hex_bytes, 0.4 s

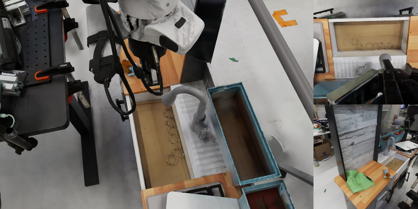R -22 487 311, -2 100 -2, -19 1 98, 0. Camera 941, -1 89 45, 100 1 0

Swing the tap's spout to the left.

6CA76C9EB8087F07E4FFE
